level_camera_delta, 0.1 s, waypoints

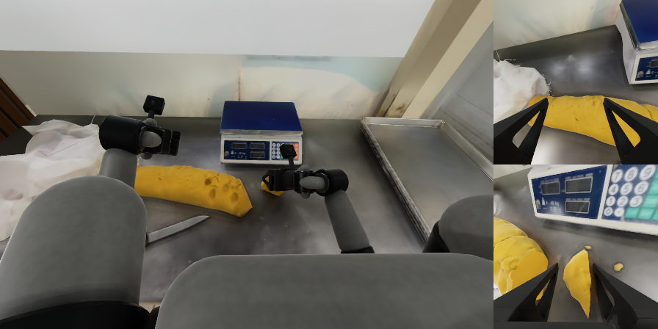R 97 532 438, -46 67 59, 89 32 34, 56. L -257 390 463, -14 67 73, 98 21 -1, 89. Base. Camera 578, 1 73 69, 100 -2 0

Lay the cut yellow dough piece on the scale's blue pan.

R501500501500499500483 L500500500500500500500 B500500500
